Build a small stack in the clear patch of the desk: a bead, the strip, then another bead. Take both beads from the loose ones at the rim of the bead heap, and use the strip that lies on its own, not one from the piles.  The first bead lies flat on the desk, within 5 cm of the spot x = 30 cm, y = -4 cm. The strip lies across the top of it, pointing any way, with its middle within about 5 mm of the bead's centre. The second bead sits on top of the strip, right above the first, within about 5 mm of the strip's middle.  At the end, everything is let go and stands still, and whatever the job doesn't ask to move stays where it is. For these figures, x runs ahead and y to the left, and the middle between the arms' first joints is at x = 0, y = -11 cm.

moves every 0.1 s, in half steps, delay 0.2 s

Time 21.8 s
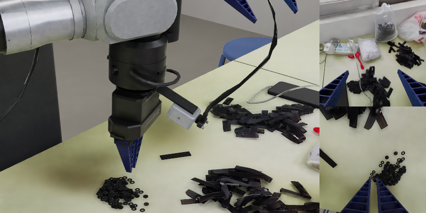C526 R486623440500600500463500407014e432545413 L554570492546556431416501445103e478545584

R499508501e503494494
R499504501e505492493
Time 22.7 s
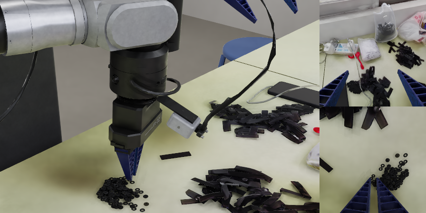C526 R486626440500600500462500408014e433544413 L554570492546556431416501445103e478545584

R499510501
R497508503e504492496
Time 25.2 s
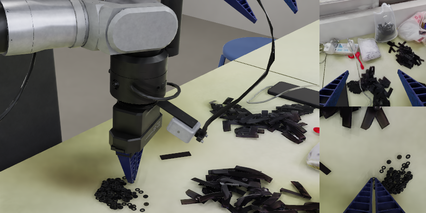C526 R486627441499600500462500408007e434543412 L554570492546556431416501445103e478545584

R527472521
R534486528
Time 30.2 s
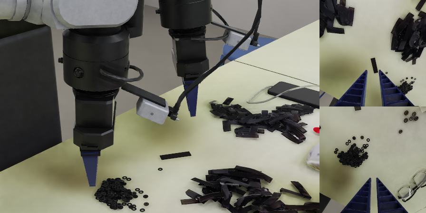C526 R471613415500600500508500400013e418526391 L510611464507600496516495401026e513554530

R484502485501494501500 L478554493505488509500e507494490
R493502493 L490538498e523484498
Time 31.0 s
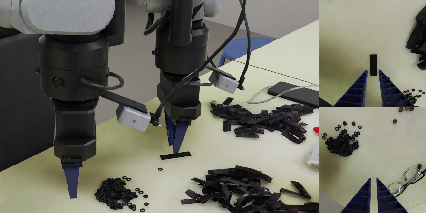C526 R467613411500600500514500401013e413524389 L505624462499600500527500404026e512554527

hold
hold
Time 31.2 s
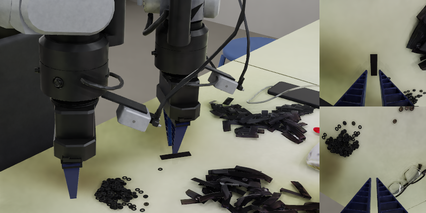C526 R467613411500600500514500401013e413524389 L505625462500600500526500404026e513554527

L503508497
L506516497
L503516500
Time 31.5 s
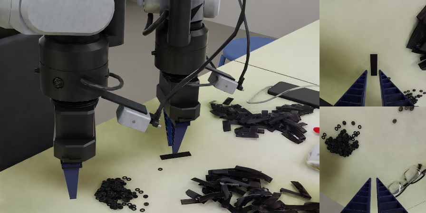C526 R467613411500600500514500401013e413524388 L505625462500600500526500404026e513554527

L500512500e513490499
L499510501e516488499
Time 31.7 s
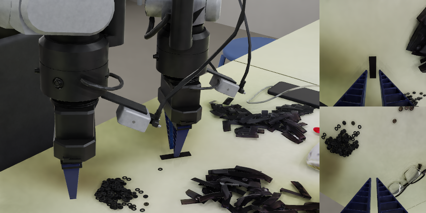C526 R467613411500600500514500401013e413524388 L506626462500600500527500404026e513554527

L503506503
L501504501500502500484
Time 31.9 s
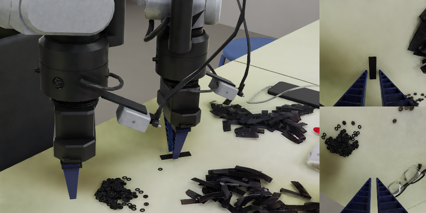C526 R467613411500600500514500401013e413524388 L506627462500600499526500403026e514553527

L501504501500500500484
L500498503500500500490
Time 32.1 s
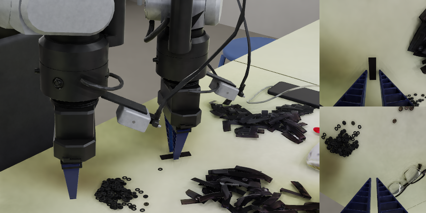C526 R467613411500600500514500401013e413524388 L506627462500600500526500403020e515553527

L498498504
hold
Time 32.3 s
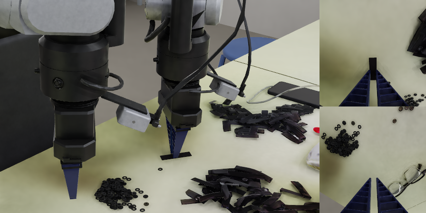C526 R467613411500600500514500401013e413524388 L506627462500600499526499403014e515552527

hold
L500500503500500500507
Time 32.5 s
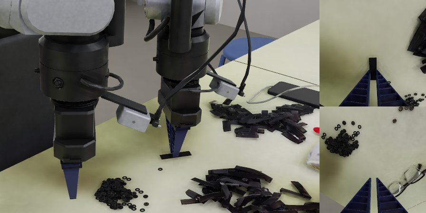C526 R467613411500600500514500401013e413524388 L506627462500600499526499403014e515552527

hold
hold
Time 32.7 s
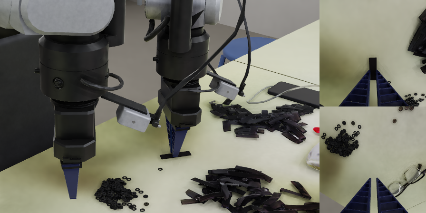C526 R467613411500600500514500401013e413524388 L506627462500600499526499403014e515552527

hold
hold
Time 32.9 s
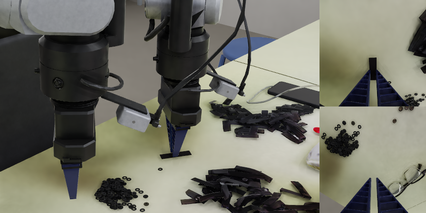C526 R467613411500600500514500401013e413524388 L506627462500600499526499403014e515552527

L500492500
L499482499
L496474493500504500500
L492470488500508500500
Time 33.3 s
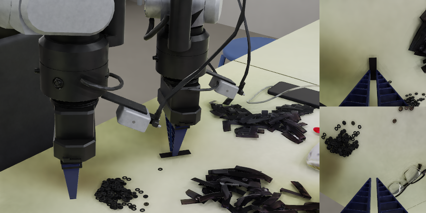C526 R467613411500600500514500401013e413524388 L505626463500600500526500403014e515552527

L484478482500510500500e518480478
L475488476499510499500e517482474
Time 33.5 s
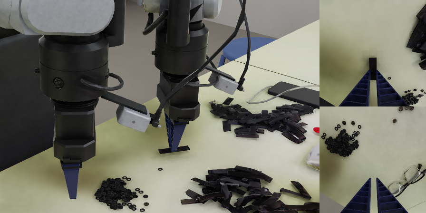C526 R467613411500600500514500401013e413524388 L505623462500600501524501403014e516551526

L477498478499512499500
L474504478500512500500
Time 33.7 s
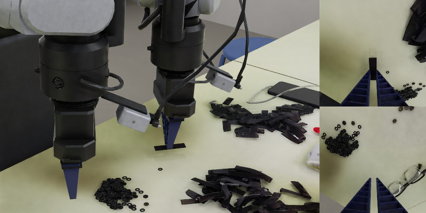C526 R467613411500600500514500401013e413524388 L502622460500600500520500402014e517550523

L478506482500508500500
L485508487499506499500
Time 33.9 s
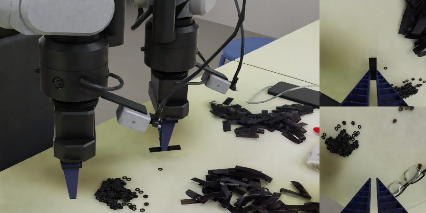C526 R467613411500600500514500401013e413524388 L499622457499600500516500401014e517550520

L493506493e507490490
L499502496e510488493
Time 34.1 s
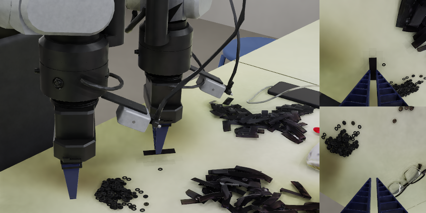C526 R467613411500600500514500401013e413524388 L497623456500600500514500401014e517549519

L504498499
hold
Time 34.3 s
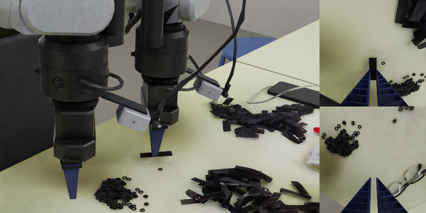C526 R467613411500600500514500401013e413524388 L497623456500600500514500401014e517549519

hold
L505500487
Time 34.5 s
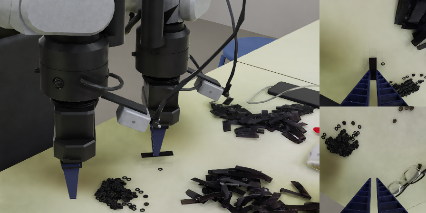C526 R467613411500600500514500401013e413524388 L497623456500600500514500401014e518549518

L508500476
L507506472
L505510473
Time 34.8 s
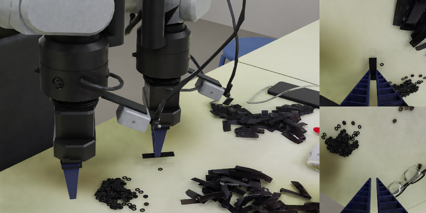C526 R467613411500600500514500401013e413524388 L498623454500600500513500401014e517548516

L504512483
L502512493e505492490
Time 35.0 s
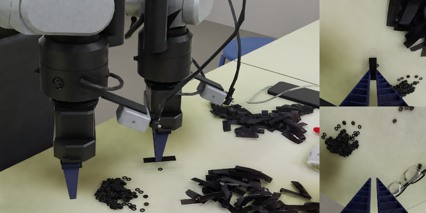C526 R467613411500600500514500401013e413524388 L498624452500600500514500401014e517548515

L501510499e507492496
L503506500
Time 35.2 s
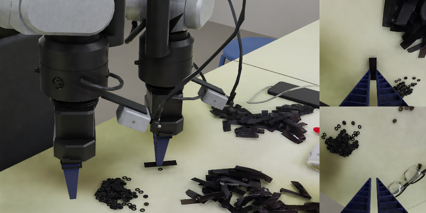C526 R467613411500600500514500401013e413524388 L498626451500600500514500401014e517548514

hold
hold
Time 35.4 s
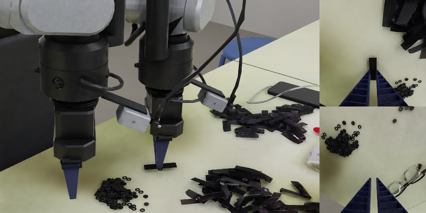C526 R467613411500600500514500401013e413524388 L499626451500600500514500401014e517547514

hold
hold
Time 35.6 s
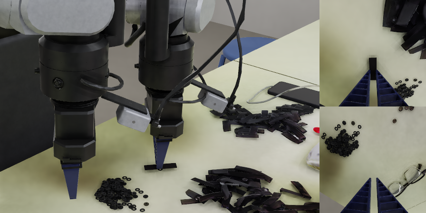C526 R467613411500600500514500401013e413524388 L499626451500600500514500401014e517547514

L500502500500500500514
L500500500500500500511
L500500500500500500506
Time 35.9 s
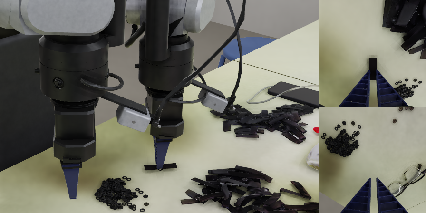C526 R467613411500600500514500401013e413524388 L499626451500600500514500401021e517547514

hold
hold
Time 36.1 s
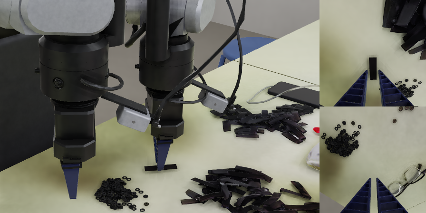C526 R467613411500600500514500401013e413524388 L499626451500600500514500401025e517547514

hold
L500490500
L500478500
L504456502
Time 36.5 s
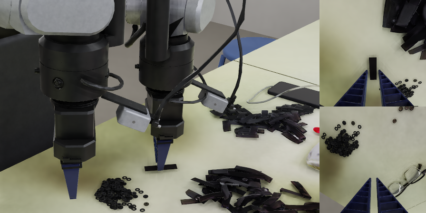C526 R467613411500600500514500401013e413524388 L499626451500600500513500401025e517547514

L510440505
R517502509500496500500 L534434525499506501500
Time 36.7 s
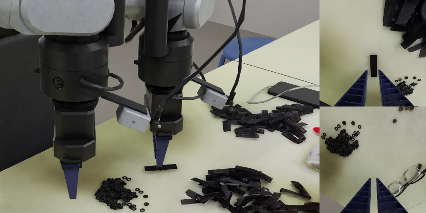C526 R467613411500600500514500401013e413524388 L499622452500600500514500401025e518546514

R530506518500494500500 L553436546499510501500
R554510532499490499500 L572452564499514499540e555446566
